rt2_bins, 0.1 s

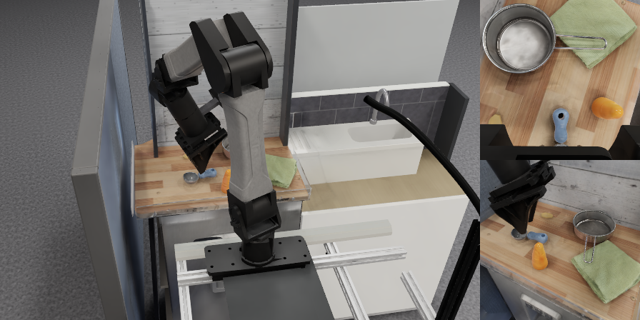R 279 89 47, 11 -40 -91, -95 -31 2, 40. Camera -660 148 755, 79 -13 -60, -16 -99 1

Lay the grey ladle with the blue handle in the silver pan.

0 128 127 126 128 128 128 117
